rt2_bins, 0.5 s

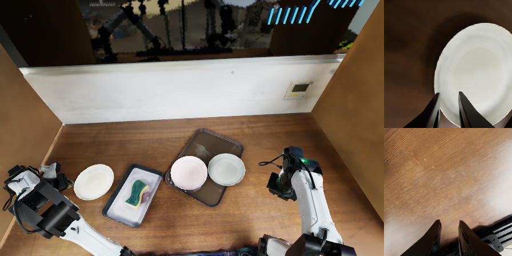R 194 -318 151, 5 -5 -100, -57 -82 1, 19. L 321 565 76, 41 -16 -90, 34 -89 32, 20. Camera -69 26 889, 65 -3 -76, -6 -100 -1

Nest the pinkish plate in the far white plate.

0 128 128 128 128 128 128 201 124 77 132 141 135 105 200
